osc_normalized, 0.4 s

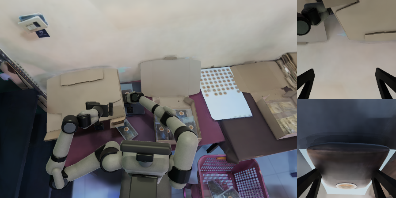R 534 183 61, 48 22 -85, -25 96 11, 70. L 281 252 415, 79 -3 -61, 0 100 -4, 89. Camera -181 -17 1263, 51 3 -86, 7 -100 1

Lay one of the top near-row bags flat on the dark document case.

[0.011, 0.007, -0.036, 0.000, 0.000, 0.000, -0.48, 0.000, 0.000, 0.000, 0.000, 0.000, 0.000, -0.99]
